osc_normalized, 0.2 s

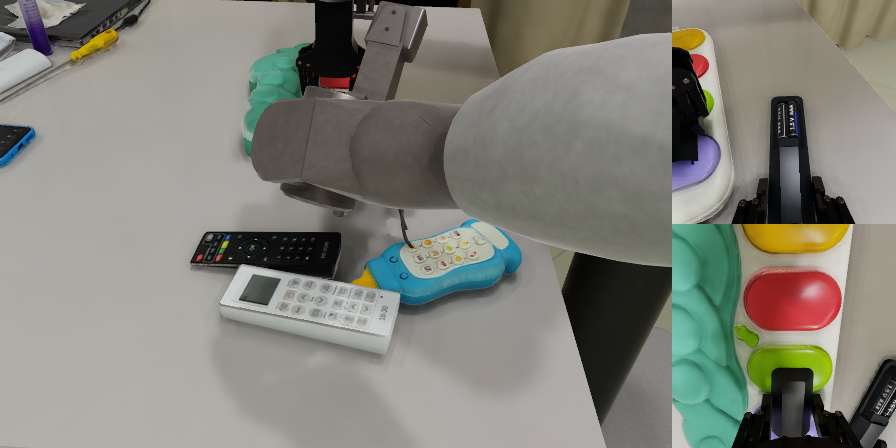R 392 -55 43, 0 0 -100, -100 5 0, 37. L 309 33 13, -28 -77 -57, -94 34 0, 40. Camera 339 627 417, 6 -77 -64, -100 -8 1

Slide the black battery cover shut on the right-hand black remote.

[0.000, 0.000, 0.000, 0.000, 0.000, 0.000, 0.08, 0.000, 0.000, 0.000, 0.000, 0.000, 0.000, 1.00]
